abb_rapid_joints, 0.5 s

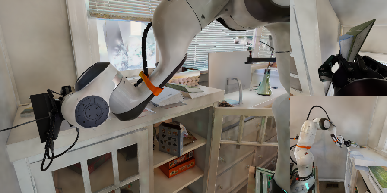R joints 23 17 6 -111 -109 128 -141, 720 230 82, 92 -32 -21, 20 -6 98, 45. Camera 127 547 277, 55 -79 -27, -82 -57 -3
MoveAbsJ [23.2,17.2,6.1,-111.1,-108.9,128.3,-141.2], vmax, fine, tool0;
g_MoveTo 45.0;

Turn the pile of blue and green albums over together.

MoveAbsJ [22.3,19.9,6.1,-109.9,-109.7,129.2,-139.7], vmax, fine, tool0;
g_MoveTo 12.7;
